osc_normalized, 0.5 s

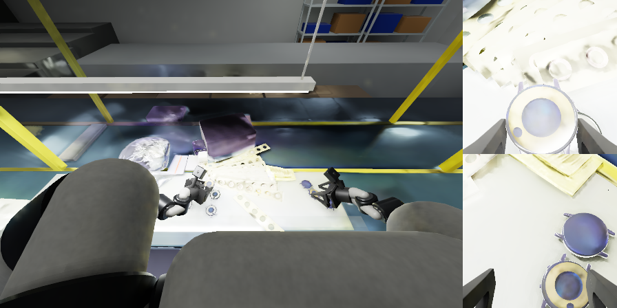R 440 -307 68, 55 49 -67, 67 -75 0, 61. L 467 171 66, 68 -46 -58, -56 -83 0, 47. Base. Camera 63 59 685, 70 1 -72, 0 -100 -1

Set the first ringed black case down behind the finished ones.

[0.000, -0.127, -0.200, 0.008, 0.032, -0.142, -0.39, 0.145, 0.296, -0.075, 0.004, 0.005, 0.403, 0.07, 0.000, 0.000, 0.000]
